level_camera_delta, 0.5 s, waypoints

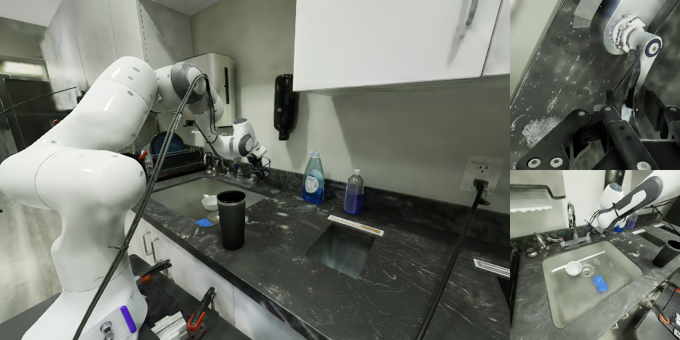R 35 334 1074, 30 87 40, 7 -43 90, 35. Camera 400, 0 27 96, 100 1 0

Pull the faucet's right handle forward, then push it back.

R504510506501500501498
